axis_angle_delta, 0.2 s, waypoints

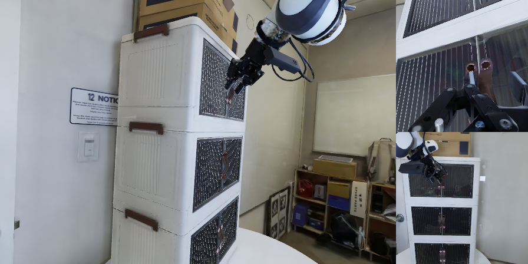R 707 41 682, 70 1 -71, 0 100 2, 46. Camera 240 501 551, 82 -57 -3, -57 -82 6

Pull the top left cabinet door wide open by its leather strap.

position: 0.3 -0.4 0.0; rotation: -0.97 -0.19 -0.17 1.0; gripper: 4.6
